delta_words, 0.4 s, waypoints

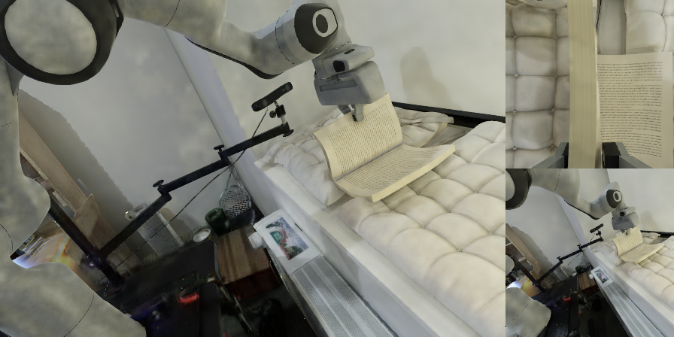R 144 265 613, 5 99 -13, 35 -14 -92, 15. Camera 445, -18 43 88, 92 39 0

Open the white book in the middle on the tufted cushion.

R right 0 close 7
